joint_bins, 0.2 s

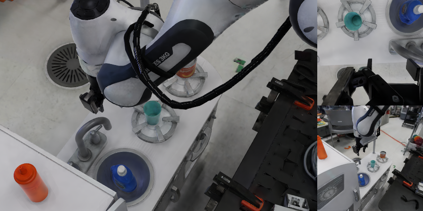R joints -3 60 11 -86 -20 146 19, 684 83 195, 2 -1 -100, 0 100 -1, 65. Camera 298 439 1103, 26 -39 -88, -83 -56 0

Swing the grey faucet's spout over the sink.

129 146 129 159 130 116 122 187
